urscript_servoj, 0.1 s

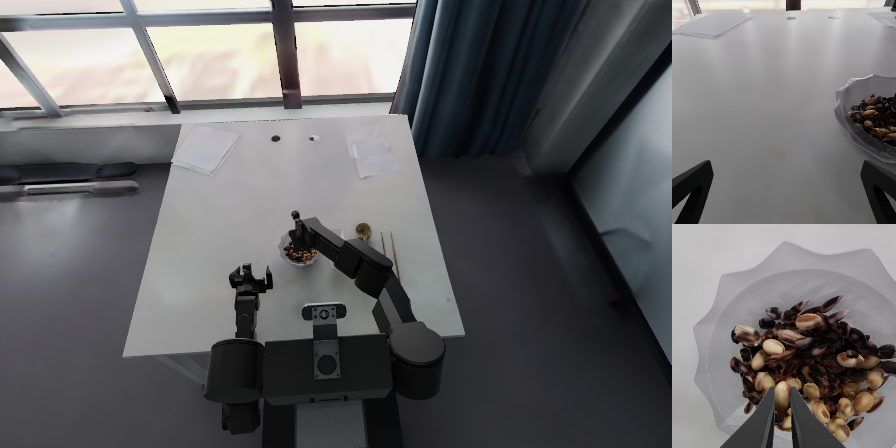R joints -58 -6 67 -42 -67 -19 65, 556 92 73, 9 28 -95, 37 -90 -23, 11. L joints -6 -8 4 107 7 -2 -32, 433 254 126, 94 0 -34, -1 -100 -3, 99. Camera -176 -9 1321, 55 -3 -83, -6 -100 0
servoj([-1.0038, -0.1065, 1.1645, -0.7260, -1.1685, -0.3278, 1.1352]) # right
rq_move(228) # right
servoj([-0.1032, -0.1394, 0.0615, 1.8681, 0.1246, -0.0382, -0.5506]) # left
rq_move(2) # left

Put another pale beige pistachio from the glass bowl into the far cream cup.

servoj([-1.0147, -0.1134, 1.1602, -0.7384, -1.1700, -0.3297, 1.1360]) # right
rq_move(238) # right
